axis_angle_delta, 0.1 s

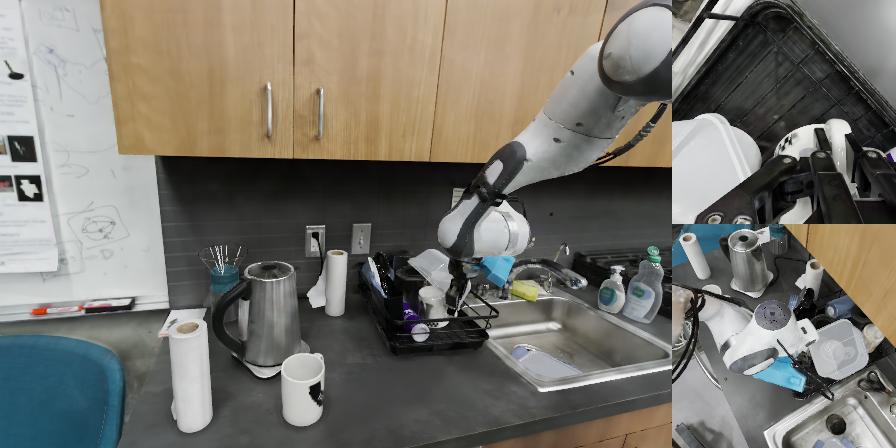R 525 -208 123, 14 -7 -99, -34 93 -11, 15. Camera 65 506 549, 79 -55 -25, -56 -82 4

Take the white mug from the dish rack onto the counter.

position: -0.2 -0.5 0.2; rotation: -0.51 -0.39 -0.76 0.6; gripper: 0.0
